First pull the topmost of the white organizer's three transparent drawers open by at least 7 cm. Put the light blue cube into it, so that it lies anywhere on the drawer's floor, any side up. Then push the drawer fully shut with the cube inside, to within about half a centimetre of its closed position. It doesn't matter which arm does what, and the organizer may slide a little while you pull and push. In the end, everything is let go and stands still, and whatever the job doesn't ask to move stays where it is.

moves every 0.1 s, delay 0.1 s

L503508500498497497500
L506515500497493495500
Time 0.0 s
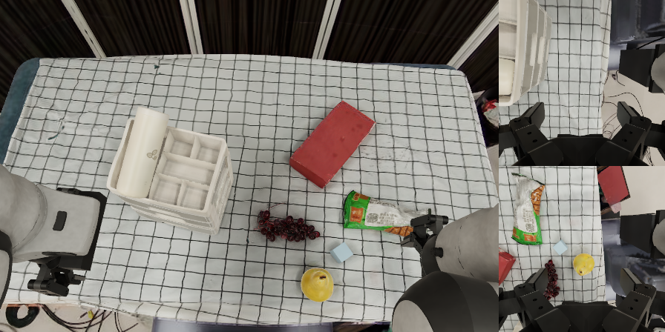C568 R558639263498600496491496401085e549552148 L430638272499600498495498400085e425552155

L510527501495488491500
L514537502493484487500
L515544503493482484500
L516547504493480483500
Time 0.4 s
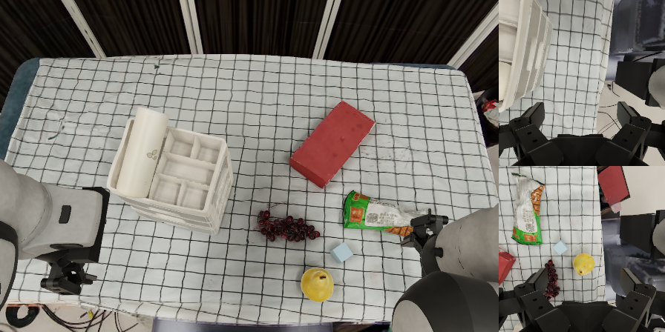C568 R558639263498600496491496401085e549552148 L433643272508600494505494400085e424551159

L516547505494479482500
L517545505496479482500
L517542506498479482500
L518540506499479483500
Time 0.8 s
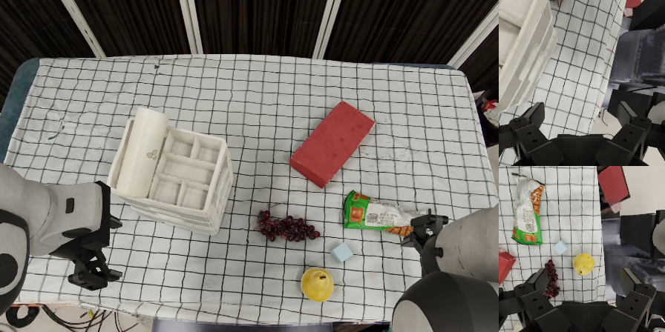C568 R558639263498600496491496401085e549552148 L437655273527596493523487403085e423548168

L517537507502480483500
L516534507504480484500
L514531507506480486500
L512528506507480488500
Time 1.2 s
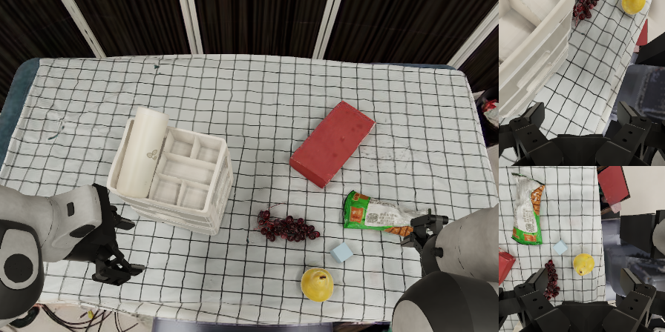C568 R558639263498600496491496401085e549552148 L442665277543590503540483410085e421546174

L508520503505486492500
L506517502506485493500
L505515504507484494500
L504513502506487496500
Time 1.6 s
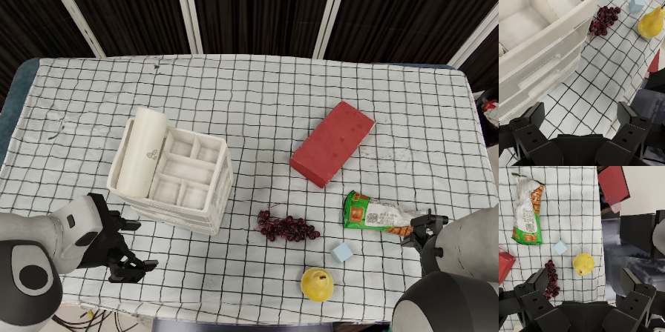C568 R558639263498600496491496401085e549552148 L445670279550585517554484418085e419546176

L503513500506486497500
L502512501507484498500
L501510500506486498500e496500504
L501510498506485499500e497499506
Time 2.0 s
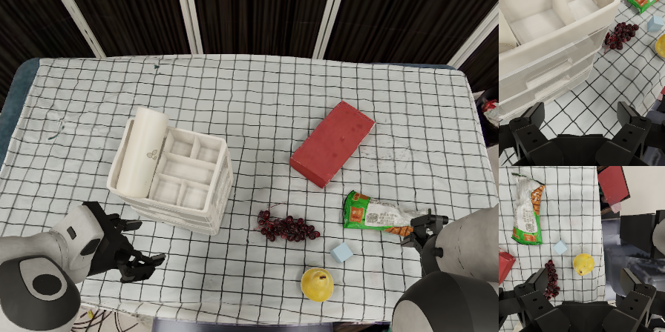C568 R558639263498600496491496401085e549552148 L446673281550581531567487427085e416546178

L499509500507482500500
L499509500507479502500
L500509499507478503500
L500508500506478504500
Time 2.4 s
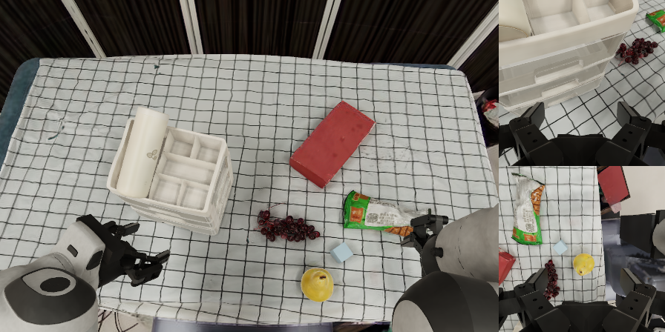C568 R558639263498600496491496401085e549552148 L446674282544577547580490441085e416546179

L498506504506477505500
L496505506505477506500
L493505507504478506500
L493504506503481506500
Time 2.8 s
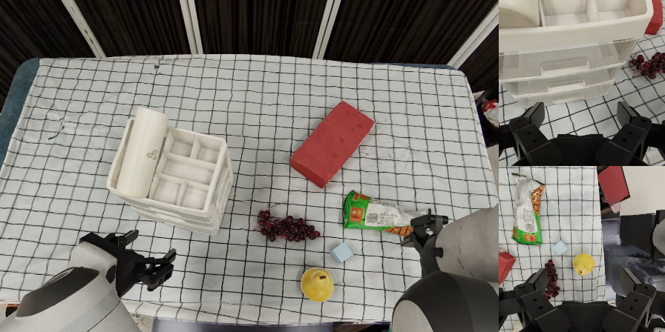C568 R558639263498600496491496401085e549552148 L447675281530574560592495460085e422545181

L492504505502484505500
L493503503501490504500
L495503502500495503500
L496503501499498502500
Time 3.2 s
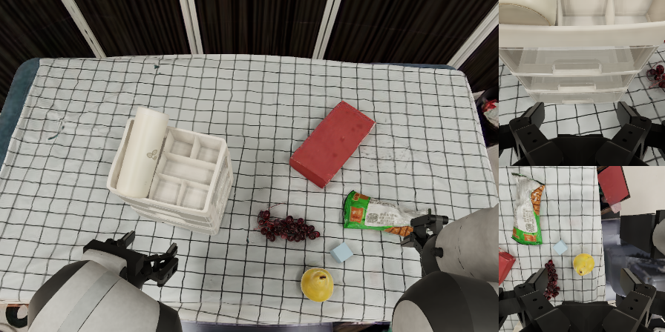C568 R558639263498600496491496401085e549552148 L446675282518572566597499474085e430545181

L498503501
L498503501
L499503500
L499502500
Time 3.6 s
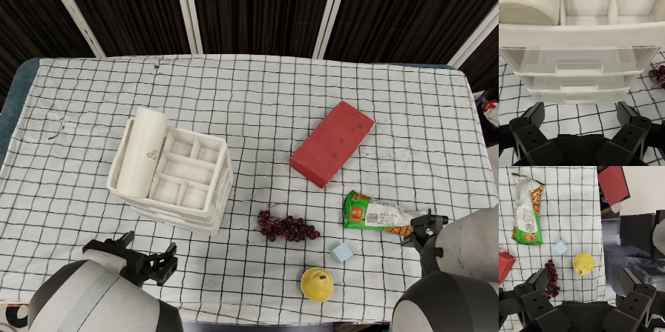C568 R558639263498600496491496401085e549552148 L445675283517573567597500475085e431545181

L499502500
hold
hold
hold
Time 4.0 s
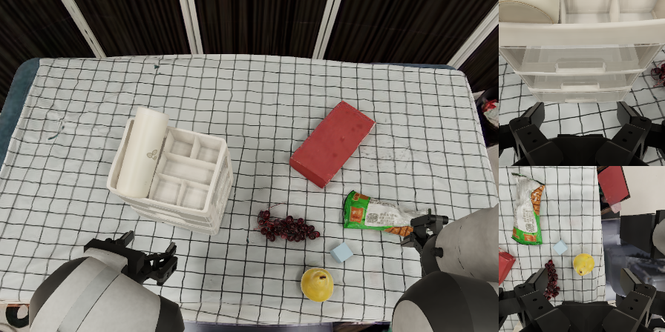C568 R558639263498600496491496401085e549552148 L445676283517573566597501475085e431544183

hold
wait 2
L501500501501499499493
L501501503501499499493
L503503509501499499475
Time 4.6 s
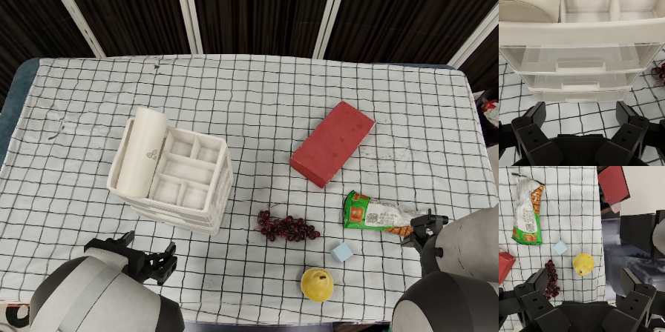C568 R558639263498600496491496401085e549552148 L445676283516574566597501475080e432544183

L504505514500499499479e513500517
L506507519500499498474e514500524
L507509522500500498483
L508509522500501498492
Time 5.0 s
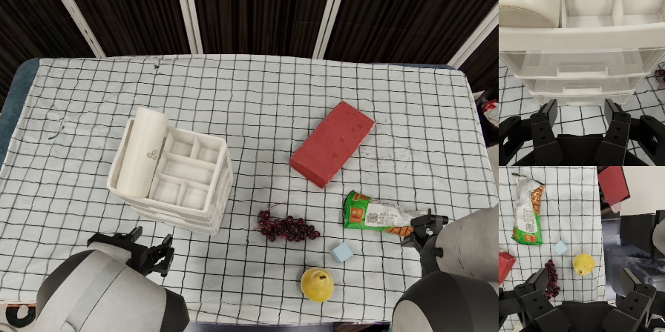C568 R558639263498600496491496401085e549552148 L445676286515574566597502476052e434544186

L507509521
L506507516
L505505515e506501517
L505504513e507501513
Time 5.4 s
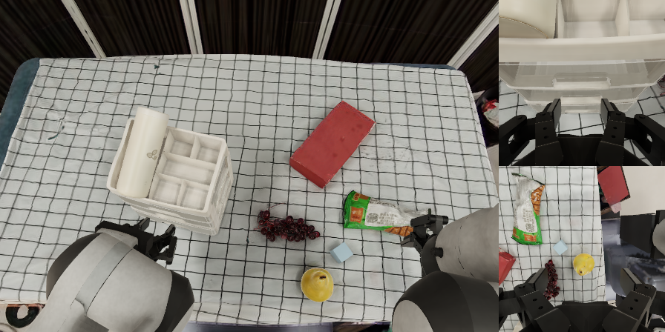C568 R558639263498600496491496401085e549552148 L447678291515574565597501475048e436544193

L504503512
L504501511
L504501512502501498500
L504501509502501498500
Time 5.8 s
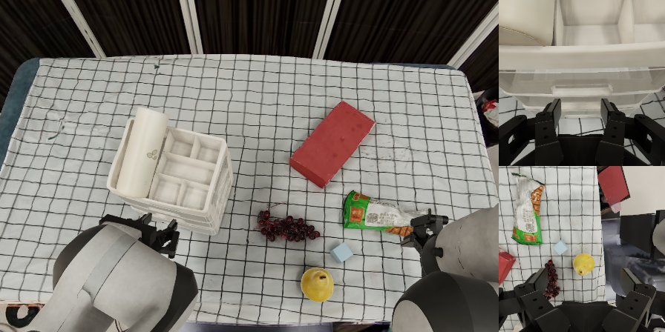C568 R558639263498600496491496401085e549552148 L447679293515574565597502476048e437545196

L504501509
L503501508e506501505
L503501507e507501503
L502501506
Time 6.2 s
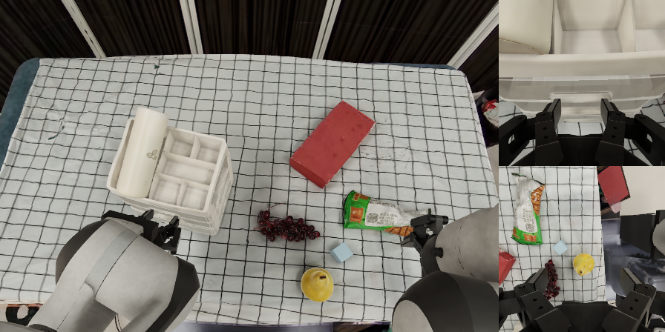C568 R558639263498600496491496401085e549552148 L448679295515574565597501476048e437545198

L502500505
L502500504
L502500503
L502500503
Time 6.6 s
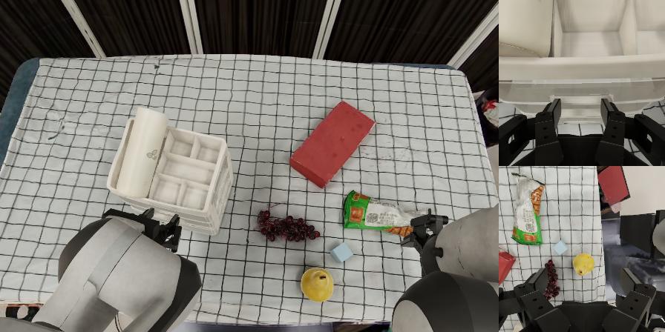C568 R558639263498600496491496401085e549552148 L448679296515574566597502476048e438545198

hold
hold
hold
hold
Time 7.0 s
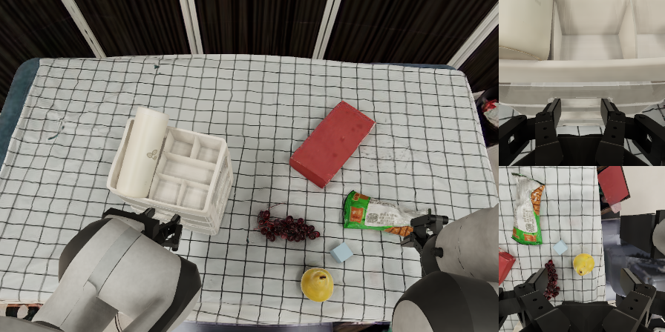C568 R558639263498600496491496401085e549552148 L449679297516573566597501476048e438545198

hold
hold
hold
hold
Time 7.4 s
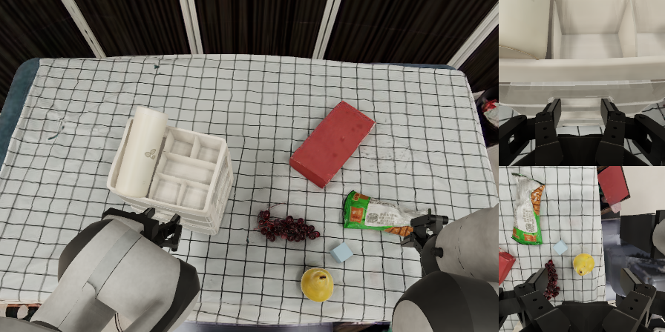C568 R558639263498600496491496401085e549552148 L449679297517573566597500475048e438545198

hold
R499504501500499500500 L500500501
R499508503500497500500 L501500502
R498518506500493500500 L501500502500500500514
R496527509501489500500 L501500502500500500514
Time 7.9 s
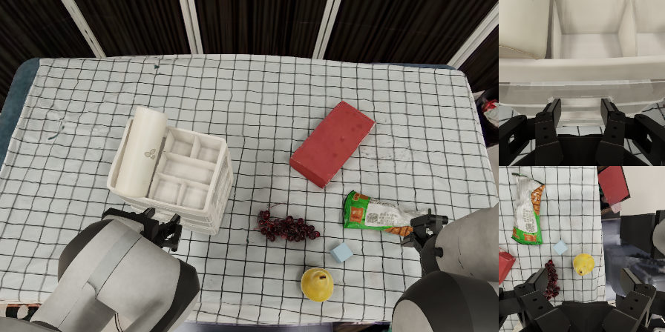C568 R558639263498600497492496400085e549551148 L449679297517573566597500475050e438545199

R495539512501483500500 L500500502500500500510
R494548513501480500500 Le508501499
R496541510500483499500 L500498502e510501497
R497542510500482499492 L499498500
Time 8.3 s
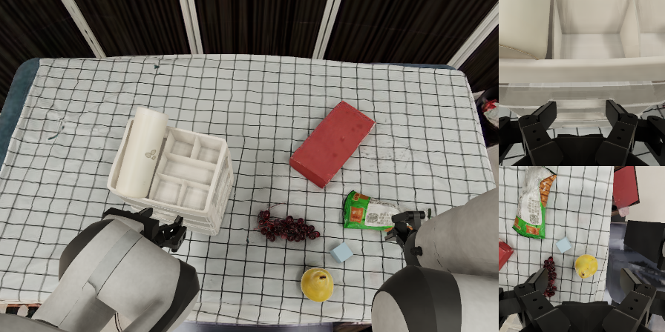C568 R556648267498600498506498400085e550549154 L449680297518573566597500475061e439545199

R497543512500480499492 L499497498
R498538511501482500493 L499497498
R498542511500481500494 L498497495
R498545512501480499494 L497497492e517502483
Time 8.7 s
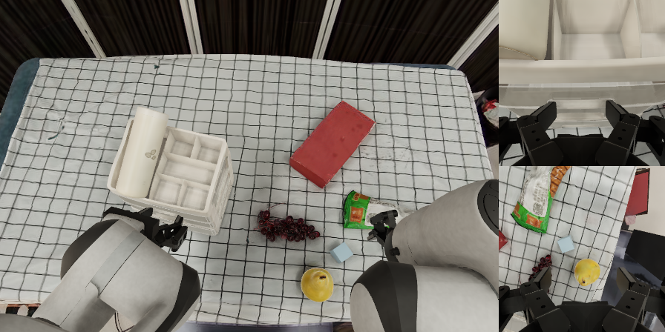C568 R554659270499600498523499403076e552546163 L449680297518573566597499475061e440545199

R498541511501482499495 L497497491e519502481
R497544511500481499494 L496497486
R497546512500479499494 L495497483
R498541510500482500494 L495497483
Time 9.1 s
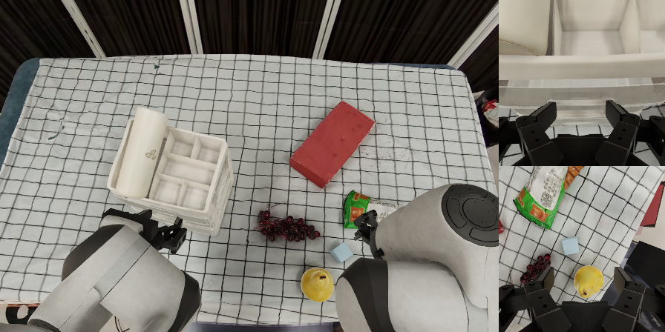C568 R553670274500600500540500408069e553544174 L449680296518573565597499474061e442546197

R498544510500484500500 L494497479
R498547510500486500500 L493497476e523506462
R499540508500489499500 L493497478e522506464
R499539506500493499500 L492497474
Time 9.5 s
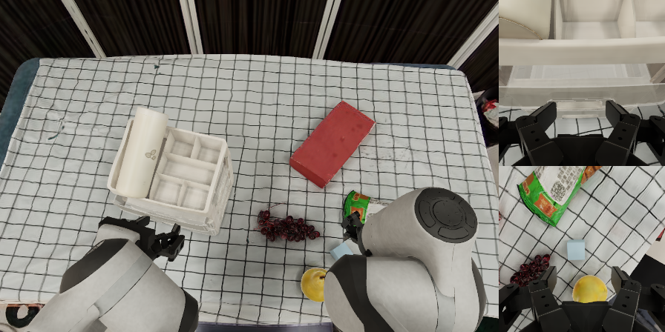C568 R552681277500600500553500415065e553544186 L448680292518573565597499474061e445546192

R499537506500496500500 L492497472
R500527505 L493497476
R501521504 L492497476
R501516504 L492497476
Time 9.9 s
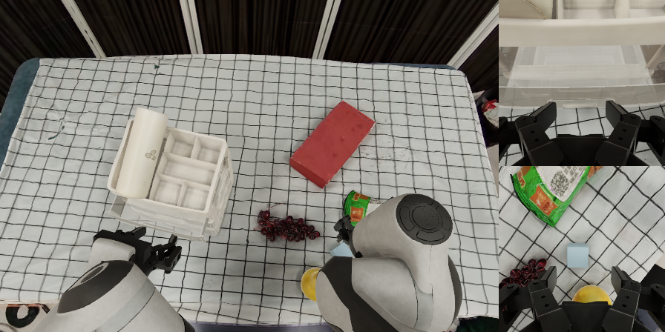C568 R551690278500600500556500417065e552545197 L446680286518574565597499475061e449547184

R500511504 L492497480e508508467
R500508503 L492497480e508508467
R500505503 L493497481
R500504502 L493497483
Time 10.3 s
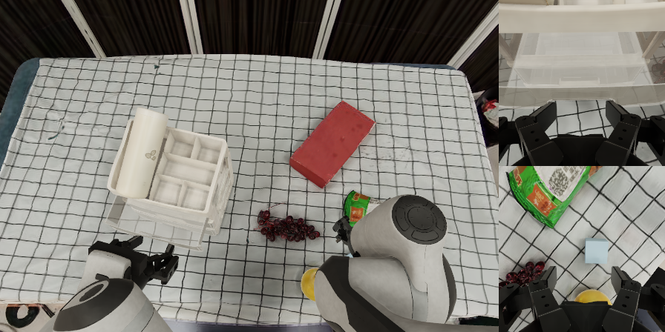C568 R552693278501600500557500418065e552546200 L445680282518574565597499475061e451549178

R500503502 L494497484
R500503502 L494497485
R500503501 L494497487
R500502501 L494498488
